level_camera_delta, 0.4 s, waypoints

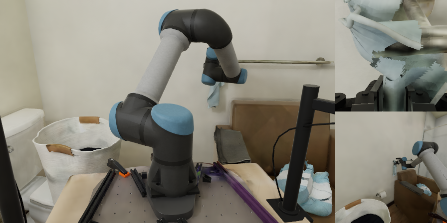R 290 218 1502, 20 43 88, 97 0 -22, 15. Camera 450, 0 31 95, 100 0 0

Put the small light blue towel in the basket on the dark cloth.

R480499498500500500486
